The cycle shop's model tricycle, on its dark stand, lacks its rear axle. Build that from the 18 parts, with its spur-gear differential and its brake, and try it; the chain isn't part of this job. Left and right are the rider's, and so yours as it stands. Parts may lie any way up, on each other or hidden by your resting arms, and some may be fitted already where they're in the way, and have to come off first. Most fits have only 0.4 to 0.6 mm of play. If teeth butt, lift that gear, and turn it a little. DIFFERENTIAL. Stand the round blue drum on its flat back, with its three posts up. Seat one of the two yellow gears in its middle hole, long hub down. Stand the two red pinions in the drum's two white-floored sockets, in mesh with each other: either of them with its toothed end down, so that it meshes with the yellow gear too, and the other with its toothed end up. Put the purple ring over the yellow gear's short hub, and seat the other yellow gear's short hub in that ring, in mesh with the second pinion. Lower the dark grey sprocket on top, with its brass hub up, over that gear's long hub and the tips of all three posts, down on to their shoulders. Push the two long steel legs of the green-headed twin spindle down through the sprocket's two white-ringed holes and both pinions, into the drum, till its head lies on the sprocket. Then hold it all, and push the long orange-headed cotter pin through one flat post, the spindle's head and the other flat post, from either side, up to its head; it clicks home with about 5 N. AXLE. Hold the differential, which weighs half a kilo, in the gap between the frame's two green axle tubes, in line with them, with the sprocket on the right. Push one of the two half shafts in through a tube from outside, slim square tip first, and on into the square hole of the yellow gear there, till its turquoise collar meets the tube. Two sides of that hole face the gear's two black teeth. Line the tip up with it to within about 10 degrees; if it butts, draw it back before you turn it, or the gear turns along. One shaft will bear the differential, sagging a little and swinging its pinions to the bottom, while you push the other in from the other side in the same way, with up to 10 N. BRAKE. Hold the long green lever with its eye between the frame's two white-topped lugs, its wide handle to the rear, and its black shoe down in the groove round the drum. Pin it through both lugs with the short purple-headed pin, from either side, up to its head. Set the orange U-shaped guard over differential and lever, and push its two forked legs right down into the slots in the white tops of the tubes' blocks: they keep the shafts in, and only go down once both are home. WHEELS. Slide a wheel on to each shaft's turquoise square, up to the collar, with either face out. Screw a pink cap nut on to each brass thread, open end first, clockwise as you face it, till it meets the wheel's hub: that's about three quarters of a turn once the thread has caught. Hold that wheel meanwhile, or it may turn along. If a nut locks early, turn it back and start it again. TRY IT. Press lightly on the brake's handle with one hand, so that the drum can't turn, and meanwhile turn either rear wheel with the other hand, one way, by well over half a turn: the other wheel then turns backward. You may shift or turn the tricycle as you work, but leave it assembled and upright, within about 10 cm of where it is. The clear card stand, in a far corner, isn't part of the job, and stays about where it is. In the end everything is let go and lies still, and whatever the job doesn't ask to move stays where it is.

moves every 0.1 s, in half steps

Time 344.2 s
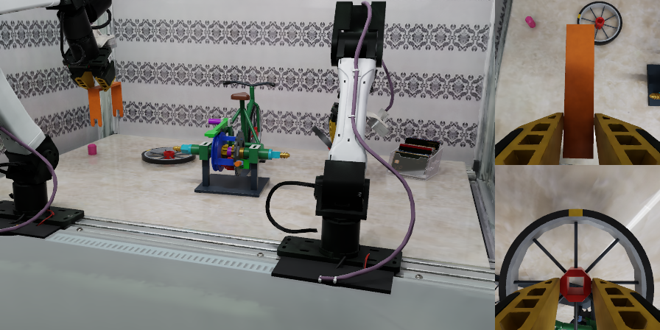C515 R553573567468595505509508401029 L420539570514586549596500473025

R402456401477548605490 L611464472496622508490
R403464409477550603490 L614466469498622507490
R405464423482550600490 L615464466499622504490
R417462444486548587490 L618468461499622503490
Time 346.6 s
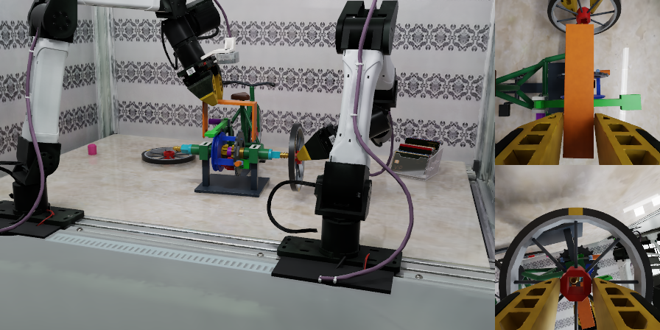C515 R530572546413548513474477406029 L485546560548587491476503403025

R503502503 L501504496
R501502504 L499506498
R501502504 L499506498
L499506498
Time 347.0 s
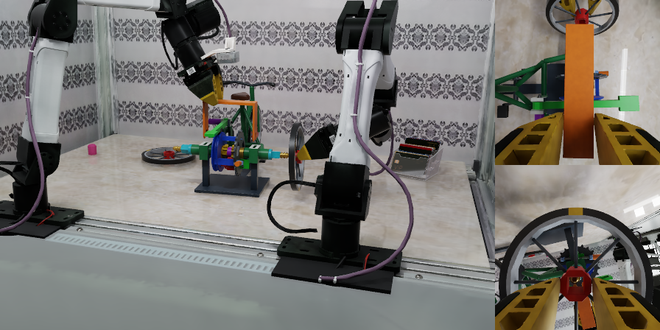C515 R530572547414549513474478406029 L485546560548587490476502403025

L498506501
L498506501
L498504501
hold
hold
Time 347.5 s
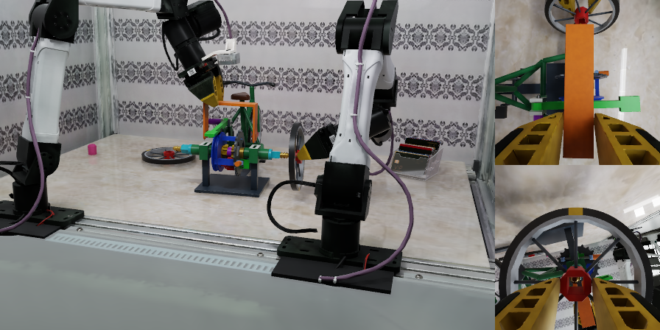C515 R530572547414549513474478406029 L485547560548587489476501403025

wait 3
L498502494499498498490
L496502489499496496490
L496504489499496496490
L502494493504496492490
L501490497506498492490
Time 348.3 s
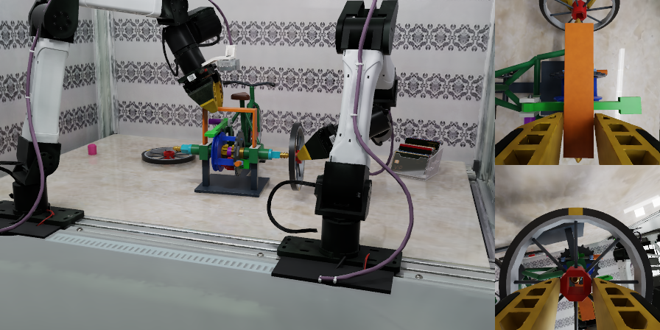C515 R530572547414549513474479406029 L485550559547588488477499403025

L499488496504498494490
L496482495506500494490
L496478495506500494490
L496478495506500494490
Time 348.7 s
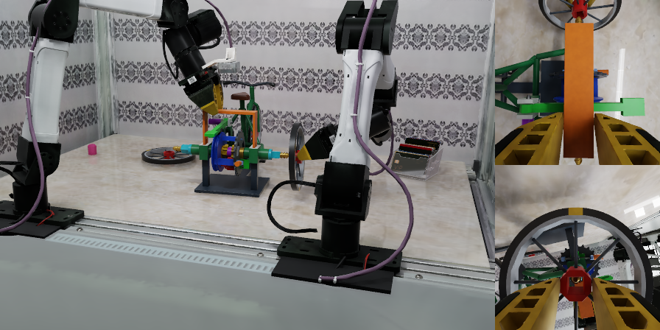C515 R530572547414549513474479406029 L485551559547588488477498403025

L496478495506500494490
L496478495506500494490
L498478494504500494490
L499484498
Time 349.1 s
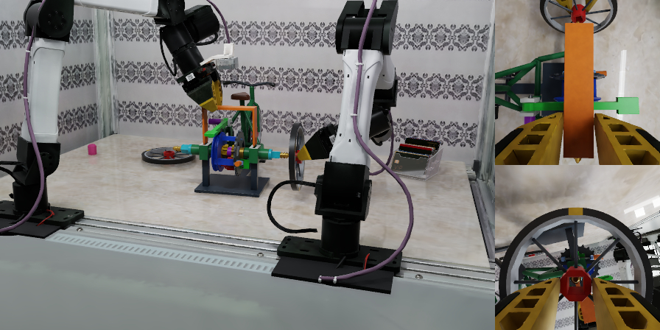C515 R530572547414549513474479406029 L485549558549586489477501403025

L501494502
L501502504
L501502504
L501502504
L501502504
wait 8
L501502504
L502502506501498502490
L502502506
L503504503
L502504506
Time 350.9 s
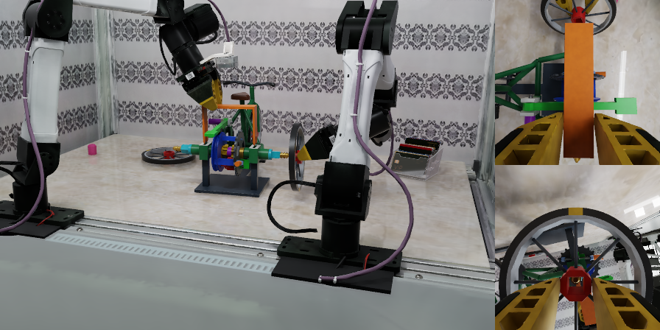C515 R530572547414549513474479406029 L485548558549586489478501403025

L502504506
L502506506
L501506504
L501506504
L501508504
L501510504
L501512504
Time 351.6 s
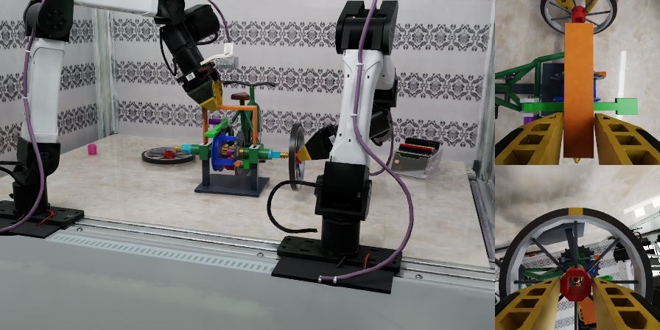C515 R530572547414549513474479406029 L485549558549587489478501403025

L501514504
L499516504
L499520503
L497522503
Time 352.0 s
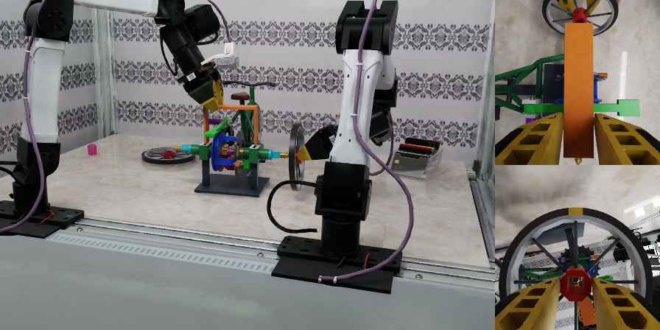C515 R530572547414549513474479406029 L486549559550586490478501403025

L496520501
L496518501
L496520501
L496520501
L496518501
L496518501
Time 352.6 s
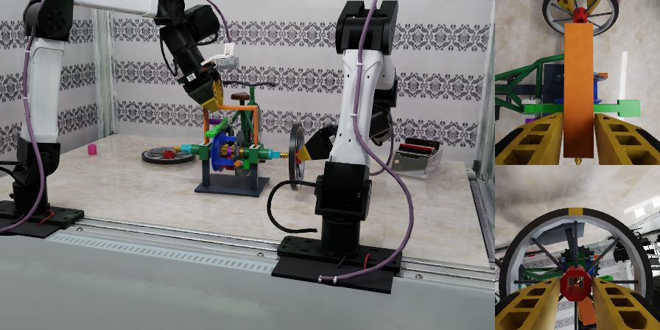C515 R530573547414549513474479406029 L486549559550586490478501402025

L496518501
L496518501
L496514499
L494508500
L492504501
L491498503
L490498501
L491498499
L492498501
L492498501
L492500501
L492502501
L492502501
L492504501
L492506501
L492508501
L492510501
L492510501
L491512499
L491514499
L491514499
L491514499
L491514499
L491514499
L491514499
L492514501
L492514501
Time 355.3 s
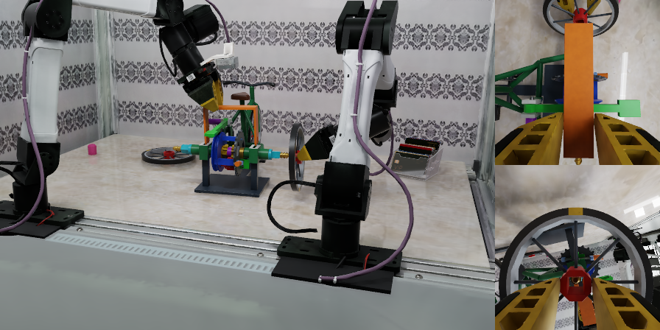C515 R530573547414549513474479406029 L485549558551586490478502402025

L494514500
L494514500
L493506498500500506490
L490496495498500507490
L492490496500500506490
L495482498
L497482499
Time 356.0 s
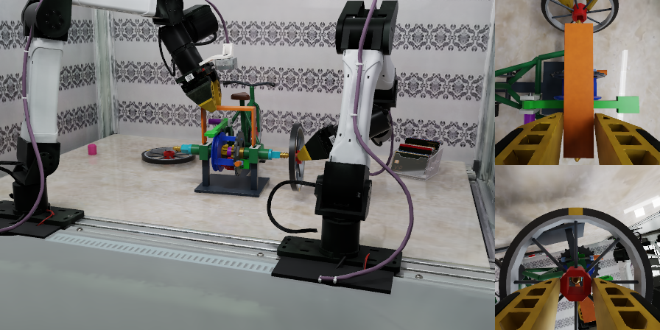C515 R530573547414549513474479406029 L484549558548587490478501402025

L502484499
L506488500
L506490500
L508490499
L508492499
L508492499
L508492499
L508492499
L508492499
L508492499
L508492499
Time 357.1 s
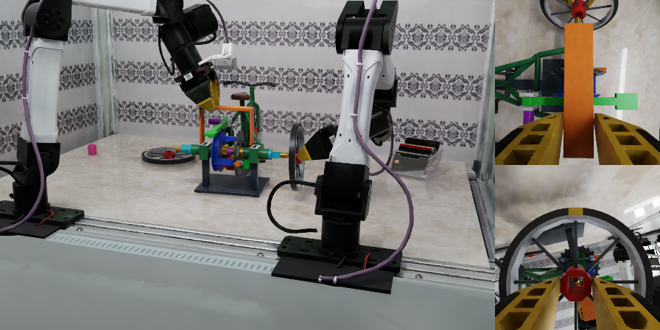C515 R530573547414549513474479406029 L484549558547588491478501402025

L508492499
L506492500
L502494499
hold
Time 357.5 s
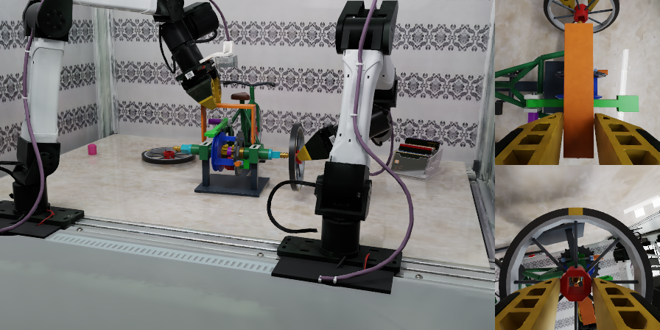C515 R530573547414549513474479406029 L484548559548587491478502402025

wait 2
L503502497
L505502496
L503502497
L504502499
L504502499
L504504499
L504506499
L504506499
L504508499
L504508499
L504510499
L504510499
L504512499
L504512499
L504514499
L504514499
L503512497
L504512499
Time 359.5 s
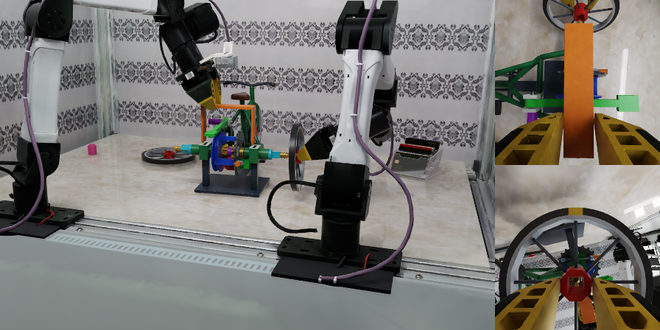C515 R530573547414549513474479406029 L484548559548587491478502402025

L504514499
L504510499
L504506499
L502506499
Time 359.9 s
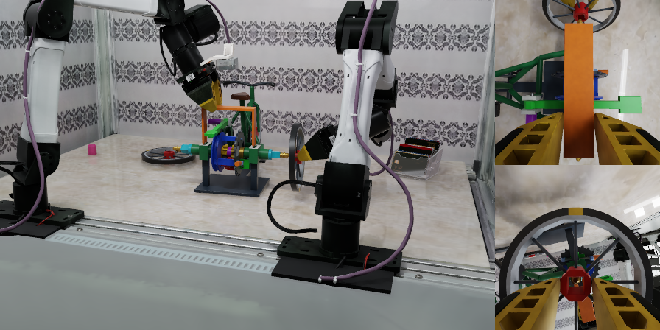C515 R530573547414549513474479406029 L485550559548587491478502402025

L499504498
hold
L497496499
L497496499
L497496499
L497496499
L497496499
L497498499
L497496499
L497498499
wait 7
L497504499
L496510499
L496516499499500503490
L494524500
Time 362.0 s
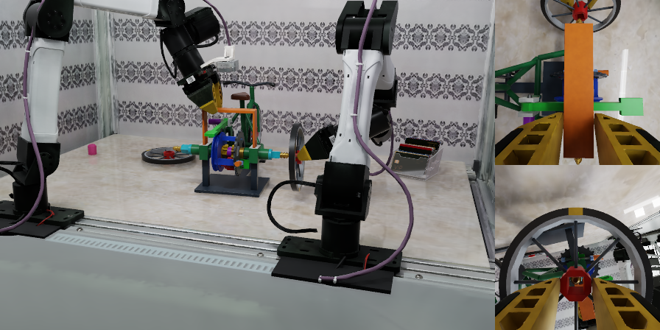C515 R530573547414549513474479406029 L485550559548587490478502402025

L494526500
L493528498
L493526498
L493524498
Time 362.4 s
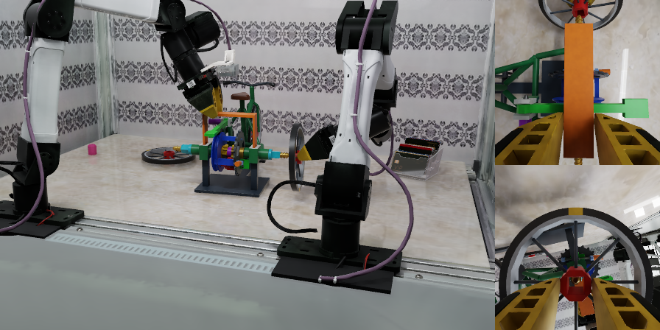C515 R530573547414549513474479406029 L485553559548587490478502403025

L493522498
L493522498
L493522498
L493522498
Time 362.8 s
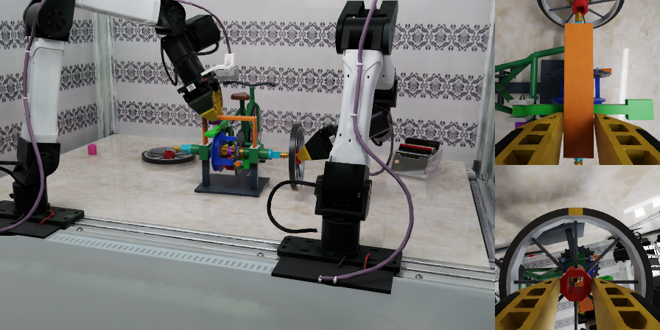C515 R530573547414549513474479406029 L485555559548587490478502403025

L493522498
L493522498
L493522498
L492522496498498505490
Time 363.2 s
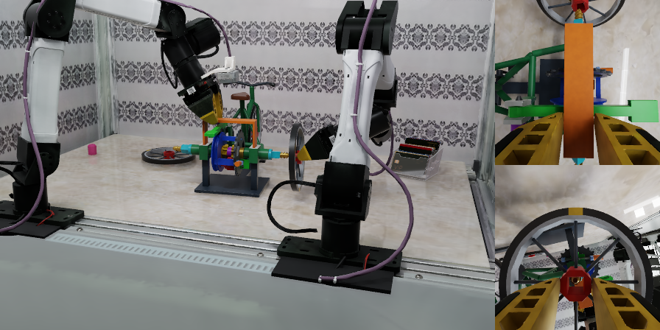C515 R530573547414549513474479406029 L485556559548587490478502403025

L492520496
L492520496
L493520498
L492520496
L492520496
L492520496
L493520498
L493520498
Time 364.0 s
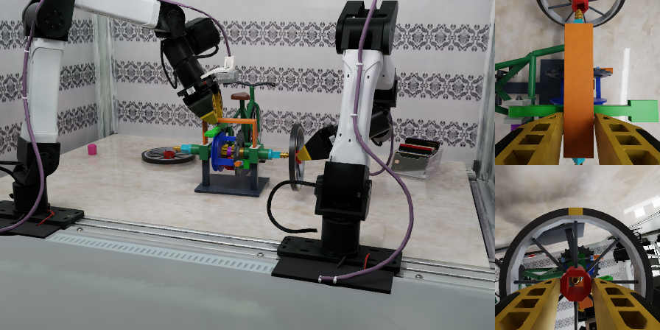C515 R530573547414549513474479406029 L485556559548587491478502403025

L493520498
L493520498
R499498503508498504490 L496514499497500503514
R495496504515496507490 L497508499498500501510
R494496506520494508490 L498504501498500501508
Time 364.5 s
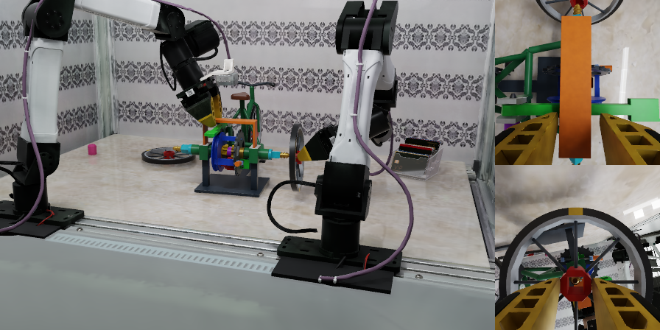C515 R530573547413548513475482405029 L484558558547588490478501402036

R494496506516496509490 L503494503
R496494506511500509490 L506490504
R493494505507500508490 L506490504
R491494505505502507490 L506490504
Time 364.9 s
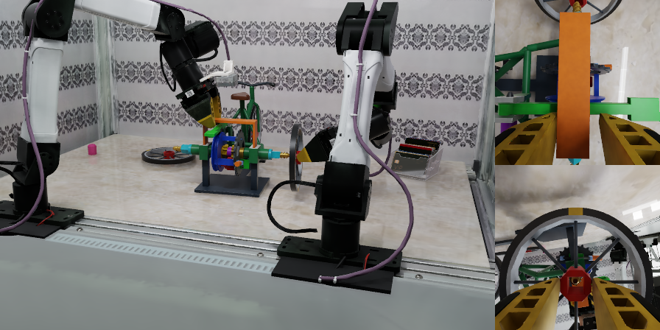C515 R529573547413547513477485404029 L484558558547588490479500402035

R491494505505502507490 L506490504
R491494503504502505490 L506490504
R491494503504502505490 L506490504
R493496505504502505490 L506490504
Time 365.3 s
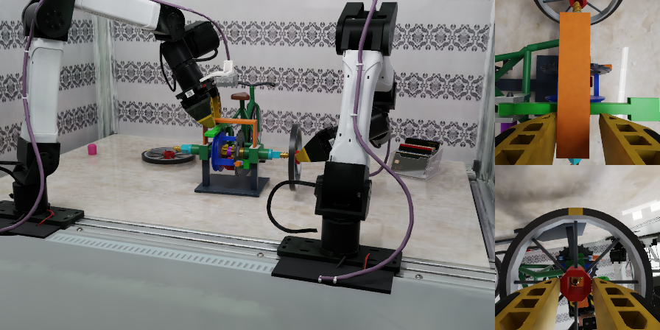C515 R529573547412547513478486404029 L484558558547588490479500402035

R493494505502502506490 L506490504
R495494504502504506490 L506490504
R495494504502504506490 L506492504
R494496502502502506490 L505494502
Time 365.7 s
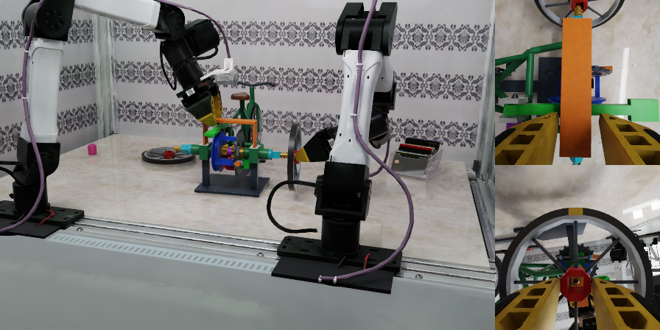C515 R528573548412545514478486404029 L485557558548587491479501402035

R496496501
R499496503
hold
hold
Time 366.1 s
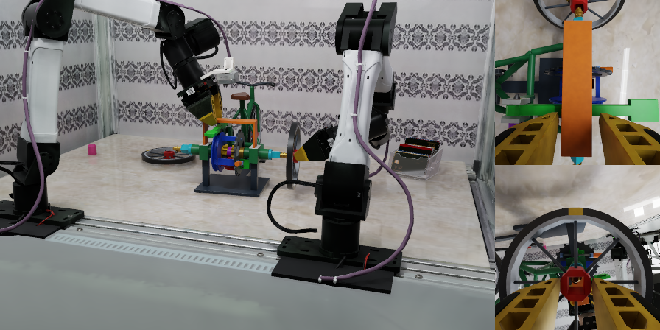C515 R528572548411544515477486404029 L485557558548587491478502402035

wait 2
R498502501
R496502501
R494502502
R492502503
R492500501
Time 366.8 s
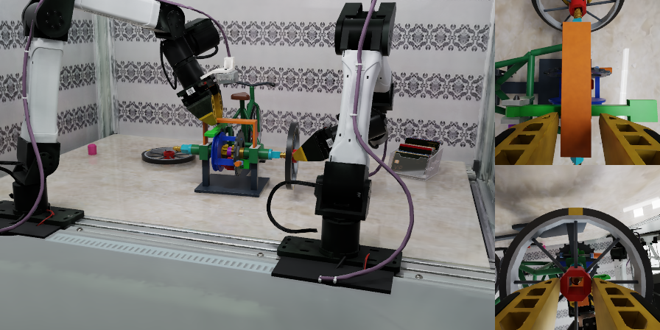C515 R527572548411544514478487403029 L485556558548587490478502403035

R492500501
R494500502
R492498503
R490498501
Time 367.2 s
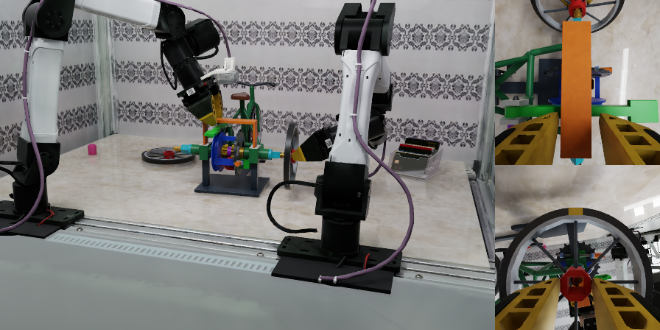C515 R527572549411543515477486404029 L485557558548587490478501403035

R490498501
R487498500
R492498501
R496498499
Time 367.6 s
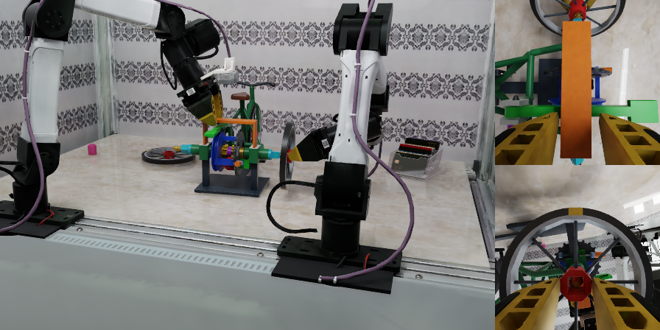C515 R525572549410542515477485404029 L485557558548587490478501403035

R499498498502500493490
R501498497502500493490
R501498497504500492490
R501498497504498492490
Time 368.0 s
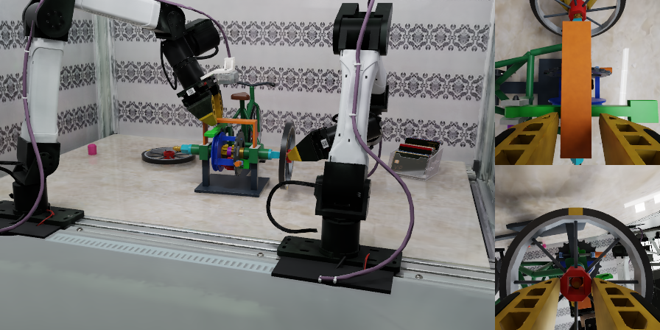C515 R525572549410542515477485404029 L485557558548587490478501403035

R501498497504498492490
R502500499502498495490
hold
hold
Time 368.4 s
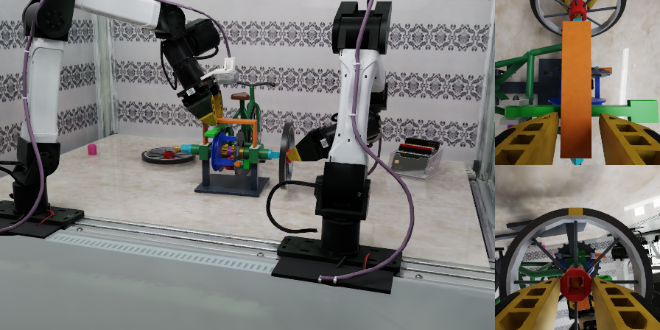C515 R524572549411543515477486404029 L485557558548587490478501403035

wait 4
R498498501 L492492503
R494498502 L484482503
R492498503 L480474503
R489498504 L476468504
R488498502 L474466511501498502500
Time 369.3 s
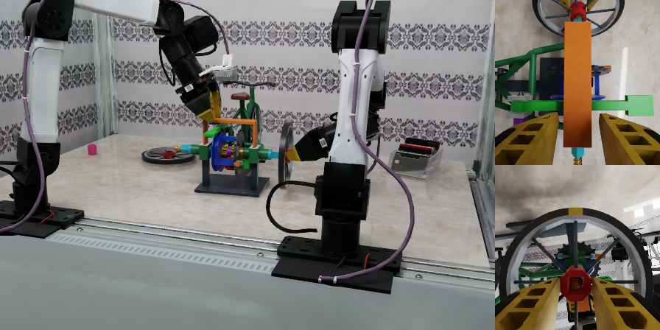C515 R524572549412544515478487403029 L484554559548587490478501403035

R488498502 L476464515
R489498504 L477468519501496502500
R489498506 L478478522501494502500
R487496505 L481488524499494504500
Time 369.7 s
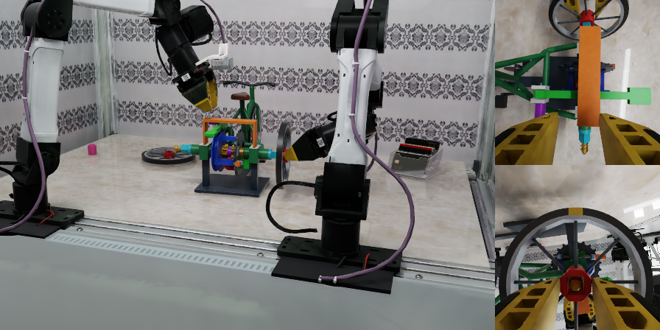C515 R522572549412545514478487403029 L482549563549587492480503402035

R484496503 L482494527498494505500
R484496503 L485496531498494505510
R482498504 L486498532498494505510
R482498504500500506490 L485498531498494507506
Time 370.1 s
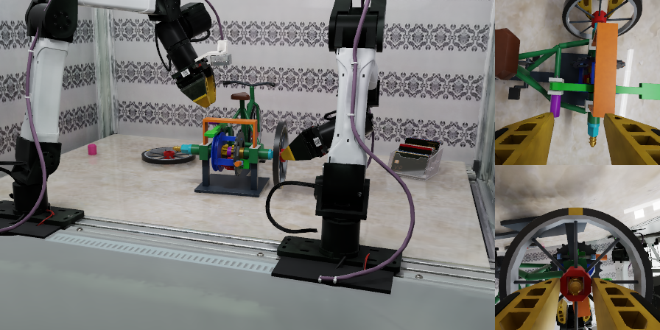C515 R521572550412545515477487403029 L481548568548588494484502401044

R484496503500500506490 L485498529498494507500
R485496505498500507490 L481500532498492507500
R482496504498502507490 L476502534499492509500
R482496504500502506490 L470500559499486509500
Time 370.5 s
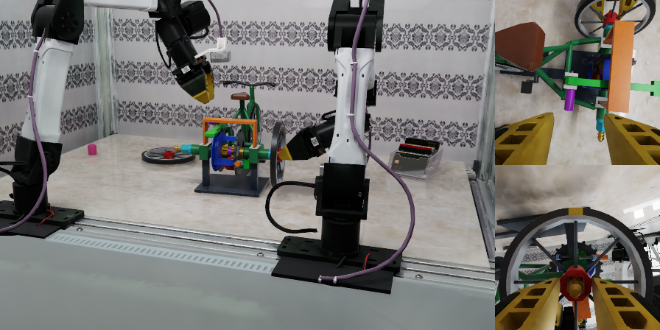C515 R519572550412545514478487403029 L480546574547588495487501401044

R482496502 L464498580499482511500
R486496503 L449508617502476512500
R488496502498500507490 L437520636503472514500
R490496501498500507490 L421548639501470516500
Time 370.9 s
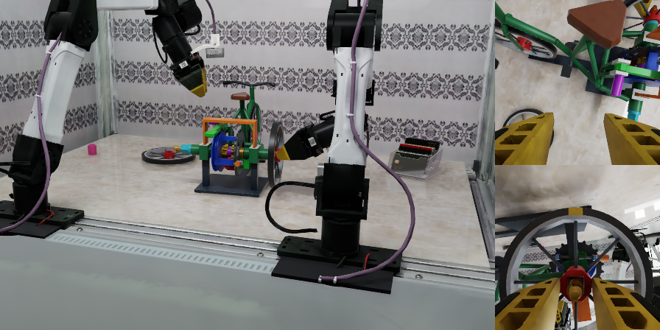C515 R518572550412545515477488403029 L474546593547588503501503400044

R492496501498500507490 L414568636500470519500
R492496501498500507490 L408588619500474517500
R490496501498500507490 L410596612500476517500
R492496501498500507490 L418590592501480515500
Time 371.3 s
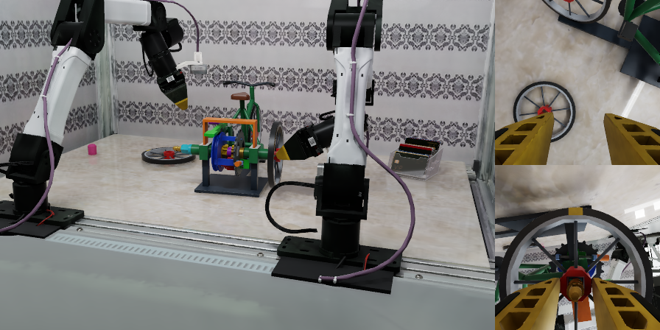C515 R518572550412545515477487404029 L461558612540592506516499401044

R492496501 L427588582503482514500
R492496501 L447568561504488511500
R492496501 L460554543505492509500
R492498501 L468546530503494508500
